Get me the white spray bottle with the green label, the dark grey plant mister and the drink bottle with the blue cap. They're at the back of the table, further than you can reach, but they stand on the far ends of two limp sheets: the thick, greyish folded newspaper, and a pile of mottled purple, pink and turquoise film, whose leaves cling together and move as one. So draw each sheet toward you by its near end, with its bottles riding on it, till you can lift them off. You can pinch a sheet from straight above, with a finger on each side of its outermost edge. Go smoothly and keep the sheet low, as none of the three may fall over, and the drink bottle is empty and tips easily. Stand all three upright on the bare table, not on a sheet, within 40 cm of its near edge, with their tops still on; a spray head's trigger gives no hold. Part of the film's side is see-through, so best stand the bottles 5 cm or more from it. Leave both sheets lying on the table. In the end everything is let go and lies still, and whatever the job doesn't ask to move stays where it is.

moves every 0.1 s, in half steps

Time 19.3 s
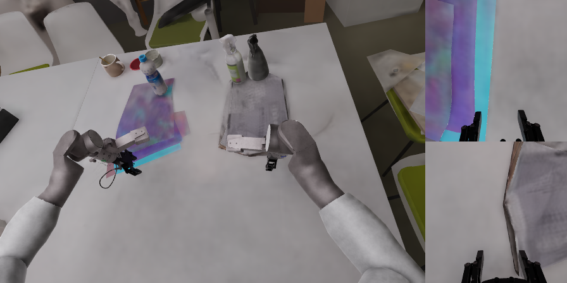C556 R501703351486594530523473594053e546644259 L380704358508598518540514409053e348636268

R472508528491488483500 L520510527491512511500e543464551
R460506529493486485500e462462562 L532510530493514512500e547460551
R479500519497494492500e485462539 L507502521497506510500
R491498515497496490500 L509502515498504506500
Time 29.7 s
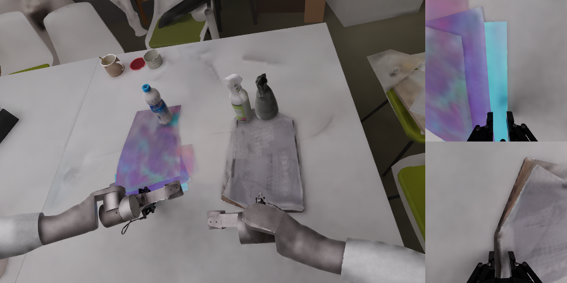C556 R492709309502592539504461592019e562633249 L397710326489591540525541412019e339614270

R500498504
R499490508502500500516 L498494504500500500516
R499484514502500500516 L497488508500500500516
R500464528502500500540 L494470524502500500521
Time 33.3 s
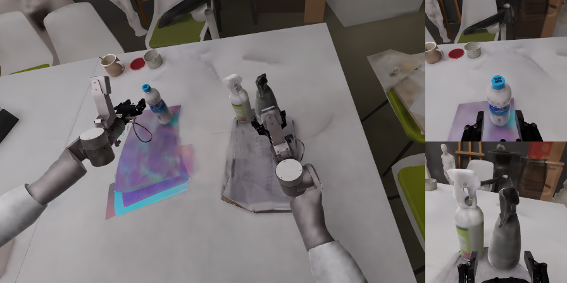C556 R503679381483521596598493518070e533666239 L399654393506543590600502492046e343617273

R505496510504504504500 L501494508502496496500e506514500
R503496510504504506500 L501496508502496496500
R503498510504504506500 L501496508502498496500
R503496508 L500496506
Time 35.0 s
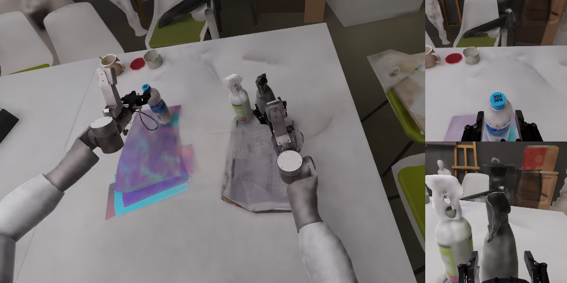C556 R505681393485511598599497516070e527664249 L400657404506540591600499494046e352620278

R491508566 L500530556
R490504559 L498528552e557518522
R491500541 L500518536e543516515
R492498528 L500516522
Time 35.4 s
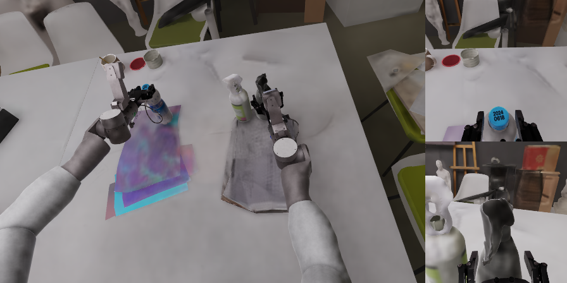C556 R504682405485510598599497516070e520658261 L401662415506540591600499494046e363623283

R495502520 L499512520
R495502512502500500460 L497506512500498500460
R498500504502500500460 L498500504502498500460
R498502500500500498460 L498498500500500502467
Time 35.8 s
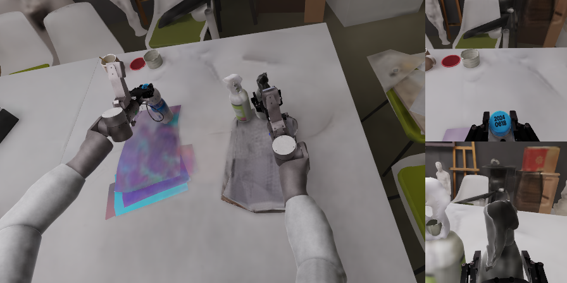C556 R503682407485509598599497516061e518656264 L401663417505540591600499495029e365623284

R498502500498500498460 L500502500500500502472
R498502500498500498460 L500500500500500500472
L500500500500500500472
R498494500 L498492500
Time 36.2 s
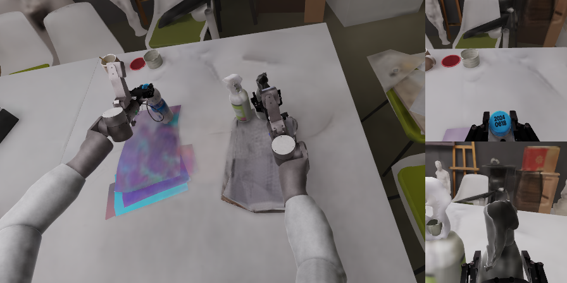C556 R503682407485510598599497515061e519656264 L401663417505540591600499495029e365623284

R500486500 L498484500
R500474498 L498472502
R502462500 L496464502
R502464502 L498468502
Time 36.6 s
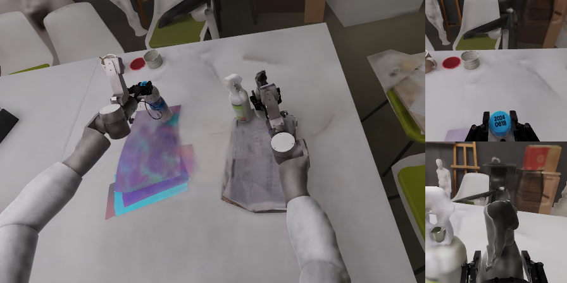C556 R503678407485511598599496516061e520657262 L401659417505541591600500494029e365621284

R504472502 L496476502
R504484502 L498488500
R504488502 L496492502
R504490502 L498494502
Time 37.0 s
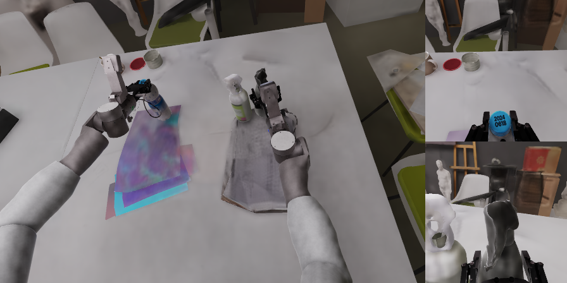C556 R503677407484511598599496516061e521657262 L401657417505540591600500494029e364621284

R504490502 L498494502
R504490502 L498496502
R504490502 L498496502
R502492502
R500494500
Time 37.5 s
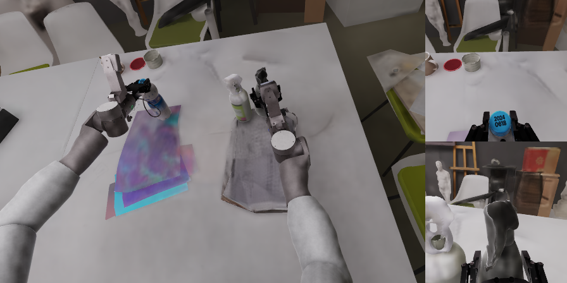C556 R503676407485511598599496516061e521657262 L401657417505540591600499495029e364620284

R500496500
hold
hold
hold
R502502496 L496500496
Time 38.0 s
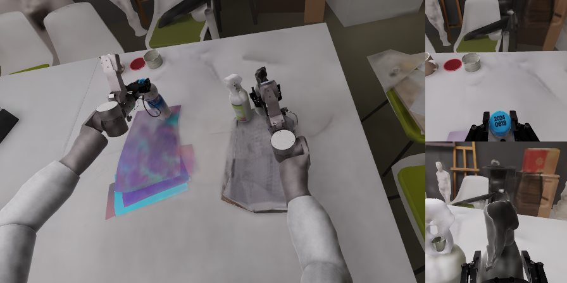C556 R503676407485510598599496516061e521657262 L401657417505540591600499495029e363620283

R504502494 L493500491
R509502481 L476502474
R514500467500500502490 L465504457
R521502453500502502490 L453506449500502500490
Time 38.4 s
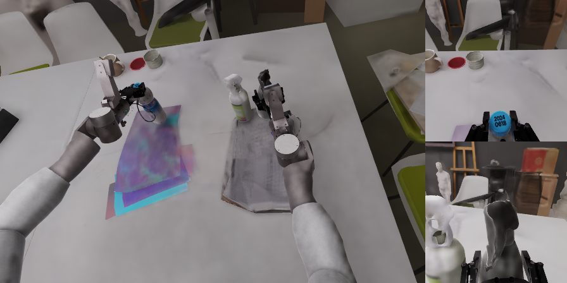C556 R506675402485510598599497515061e524660257 L396656411506540591600499494029e355621280

R524504446 L454506445
R524506444500502500490 L452506443
R524506444 L454504443500502500490
R524504442500504500490 L454502443
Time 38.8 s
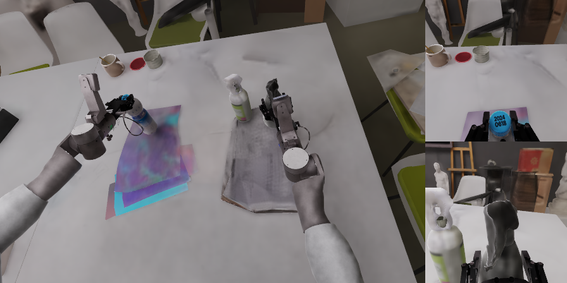C556 R511676391487510599599497513061e530664246 L386657400507540591600499493029e342621270

R524504442 L452502443498502500490e446512444
R522506441 L454504443e448512442
R526506442500502500490 L452506441
R526504444e514512441 L452506441500502500490
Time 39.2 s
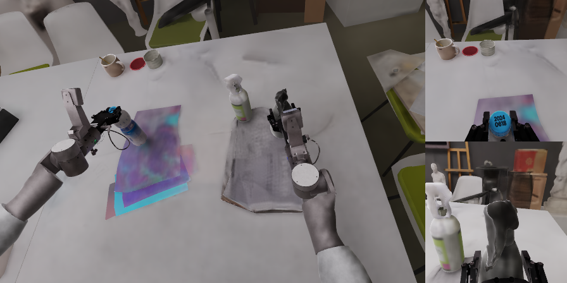C556 R515676381489509599599498511061e535666236 L378657390508541591600499492029e333622261

R524506444500504502490e510510441 L452504443
R526506442 L452504443500502502490
R524506442 L452504443
R526502442500502500490 L452504443
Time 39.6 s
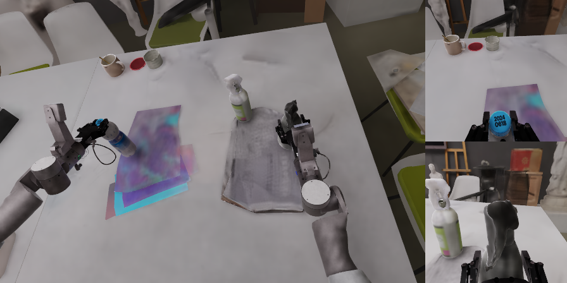C556 R521676369491509599600499509061e539667223 L367657377509540591600500490029e323617247

R526502442 L452504441500502500490
R524502442500504500490 L452506441
R524504444 L450508440
R522504443 L452508441498502502490
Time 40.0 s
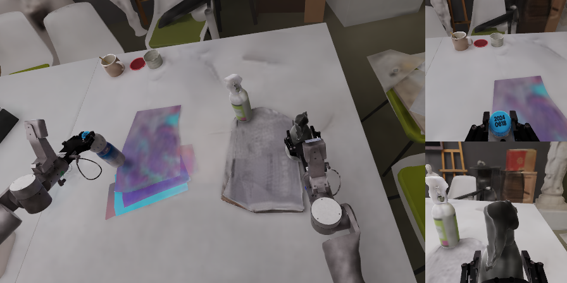C556 R526677359493509599600499507061e542666213 L359656367510540591599500489029e319613235

R526504442500502500490 L452508441
R526502442e502490440 L448508440
R524504442500504500490e498490440 L452510439498502500490
R526504442 L450508440
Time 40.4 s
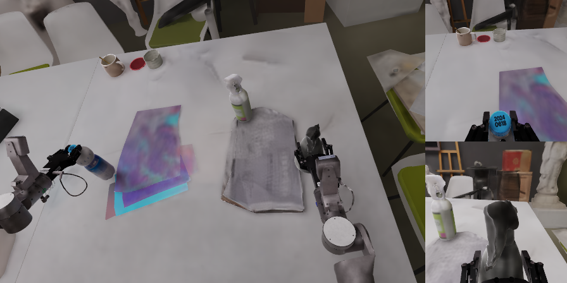C556 R532677346495509600600500505061e543663200 L348656354512540591599499487029e316605221

R522504441500502502490 L448508440
R524504442 L450508440
R524504442498502500490 L452510439498502502490
R526506442498504500490 L450508440e509446455
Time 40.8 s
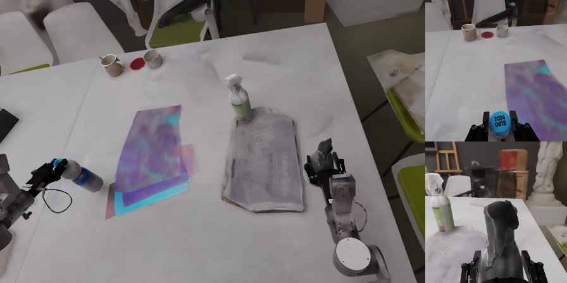C556 R536677336497509600600500503061e545659191 L340656344513540591599499486029e316599211

R524502442 L448508440e513444459
R524506444500502500490 L450508440
R524506446e485478451 L450508438498502502490
R517514457498502502490 L452510443
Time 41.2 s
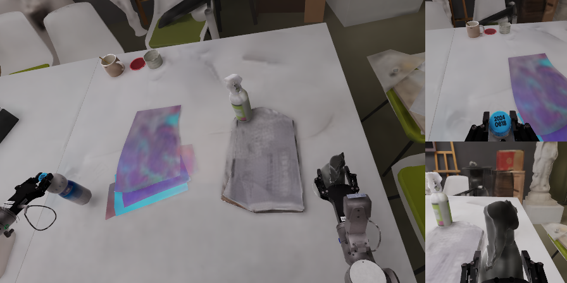C556 R541677325498509600600500502061e544653181 L331656333515540591599499484029e319589202

R514516469 L453510451
R507514480 L466508464
R505524490 L476514472
R500530496 L482518477
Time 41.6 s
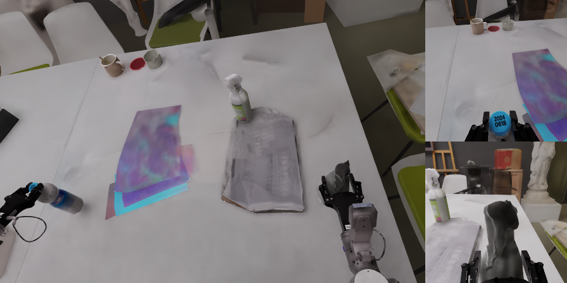C556 R544681321499509600600501501061e542652178 L324658325514540590599500484029e321585198

R498526498 L485520481
R498518498 L491520489
R498514500 L496520494
R496512500 L500522496
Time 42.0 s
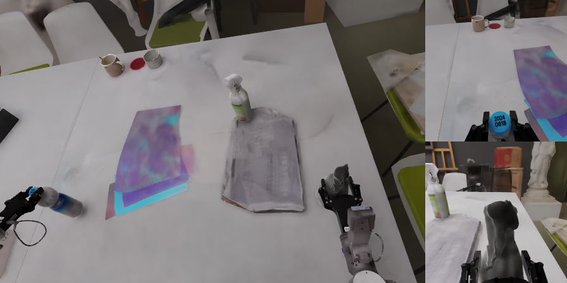C556 R544685321499509600600501501061e541654178 L322661324514540590599500485029e321585199

R496510500 L500520498
R496510500 L500518498
R498508500 L500514498
R498508500 L500514496
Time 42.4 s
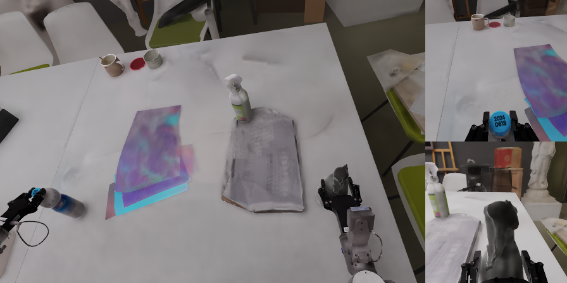C556 R544686321499509600600501501061e541654179 L322663324514540590599500485029e320586200

R496510498 L500516496
R496510498 L500512496
R496508498 L500508498
R496508498 L500506498
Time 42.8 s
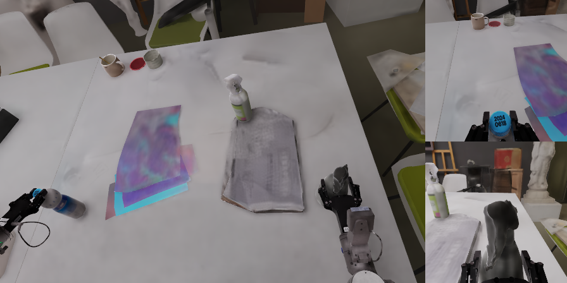C556 R544686321499508600600501501061e541654179 L322664323514541590599500485029e320586200

R496508498 L500506498
R496508498 L500506498
R496508498 L500506498
R496508498
R498508498
R498508498
R498506498
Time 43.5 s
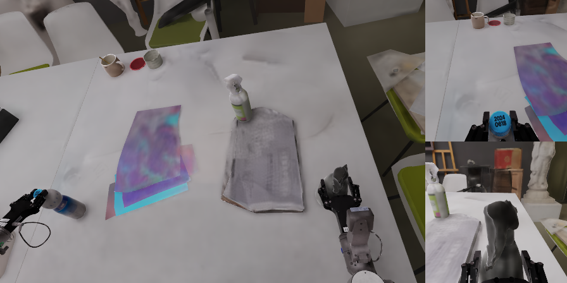C556 R544686321499508600600501501061e541654179 L322665323514541590599500485029e320586200

R498506498500502500514 L500500500500502500518
R498506498498502500511 L500500500500502500518
R498506498498500500509 L500500500500500500515
R504494500
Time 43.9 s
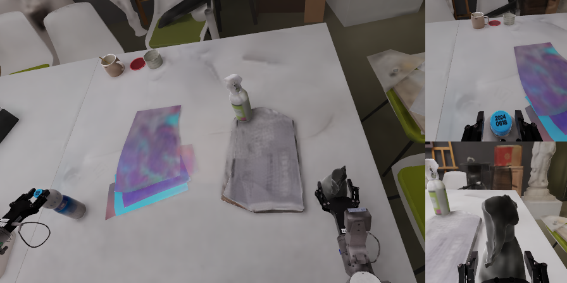C556 R543688321499509600600501501070e540655179 L322665323514541590599500484045e320586200

R504492502
R504496500
R502496500
R501498492
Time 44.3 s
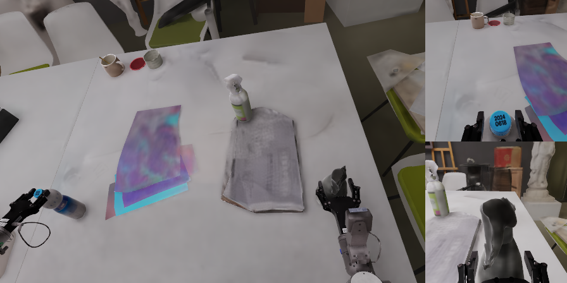C556 R543687320499509600600501501070e540654178 L322665323514541590599500484045e320586200

R501498484
R501498458 L500500498
R500496438
R499500428 L498498498
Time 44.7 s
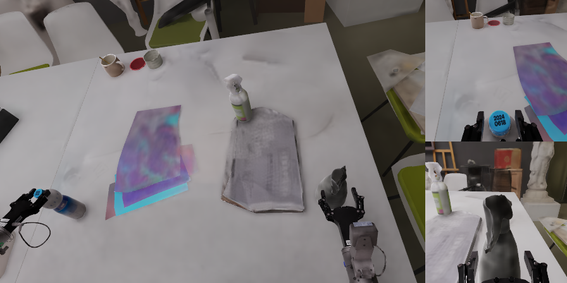C556 R543686312499508600600500501070e539650172 L323665323515541590599500484045e320586200

R499498428 L498498496
R486500447 L498498496
R472502466 L498498494
R449500482498500502500 L496496494
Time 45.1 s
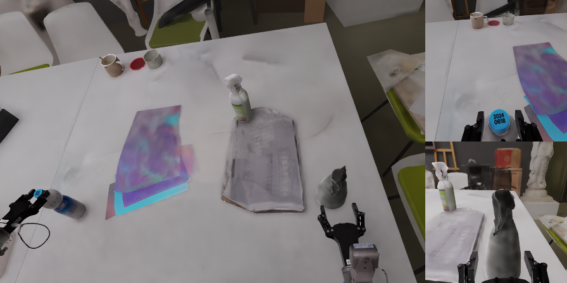C556 R540685303499509600600500500070e536644165 L322664322515541590599500484045e320586200

R434502491496498502500 L497496492
R426502497496498500500 L497496492
R426500499496498500500e461512489 L497496490
R424500501e459514491 L497494490
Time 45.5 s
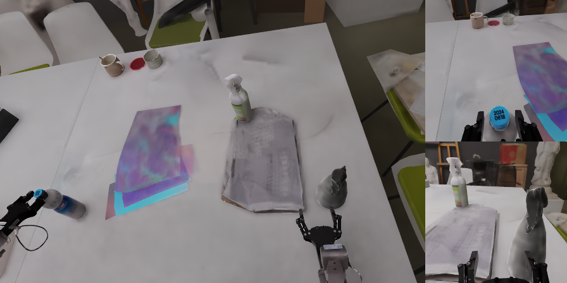C556 R525686302498512599600499502070e531646163 L322664321515541590599500484045e321585199

R426498501498500502500 L497494490
R433496511496498502500 L497494488
R442490524496498502500 L497496488
R457480545496498500500 L497496488
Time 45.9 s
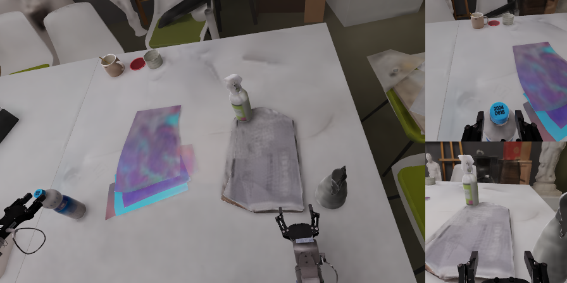C556 R513686305497516599600499503070e526650164 L322663318515541590599500484045e322583197

R466476560 L497494488
R473470566498498500500 L497494488
R473472568 L497494488
R473468568500498500500 L497494486
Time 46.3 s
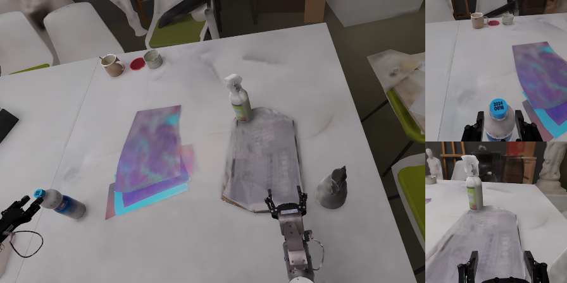C556 R508682318496519598600499504070e525659174 L322661316515541590599500484045e323581195

R471470568498498500500 L495494486
R473472568498498500500 L495494488
R473470570498498500500 L497494488
R473472568498498500500e477542575 L497494488
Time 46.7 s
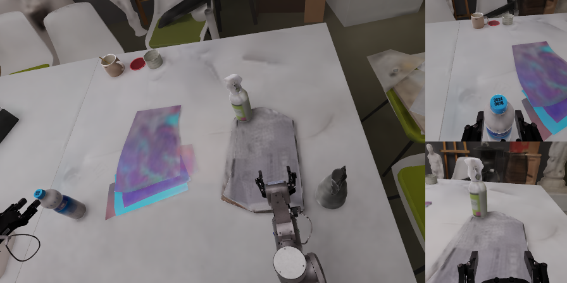C556 R503678329496523597600498505070e524667186 L321660314515541590599500484045e324580194

R473470568498498500500e475536576 L497494488
R473472568 L497494488
R473470570498498500500 L497494488
R471474568496498500500 L497496488
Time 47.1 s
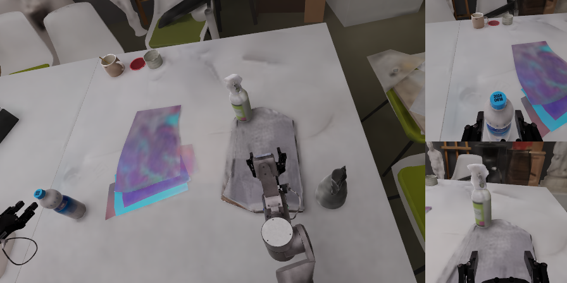C556 R498674344495526596600497506070e519673203 L321659311515541590599500484045e326578192

R471470568498498500500 L497496488
R471472568498498500500 L497494488
R473472568496498500500 L497494490
R473470568 L497496492
